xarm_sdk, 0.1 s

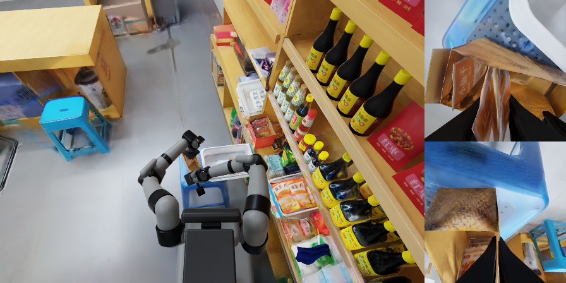R 386 127 68, 43 22 -87, -46 89 0, 2. L 494 142 130, 13 8 -99, -65 -75 -14, 24. Camera -197 -15 1306, 56 2 -83, 0 -100 -2
right.set_servo_cartesian([385.8, 127.5, 67.8, -179.7, 29.0, -152.7])
right.set_gripper_position(18)
left.set_servo_cartesian([494.4, 141.9, 129.6, -172.0, -2.6, -41.0])
left.set_gripper_position(225)

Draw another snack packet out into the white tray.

right.set_gripper_position(0)
left.set_servo_cartesian([499.0, 145.9, 186.8, -180.3, 0.1, -40.2])
left.set_gripper_position(197)
